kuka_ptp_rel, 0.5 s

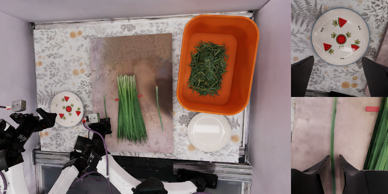R joints 71 140 117 -39 37 46, 260 195 35, 69 16 -70, 25 -97 3, 19. L joints 29 75 67 -49 6 10, 273 441 173, 53 16 -83, 30 -95 0, 87. Camera 477 -119 872, -10 14 -99, 9 -98 -15

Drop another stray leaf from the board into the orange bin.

R: PTP_REL {A1 -0.08, A2 -0.61, A3 0.35, A4 -0.51, A5 -0.05, A6 -0.07}
R: GRIP(1.8)
L: GRIP(87.8)
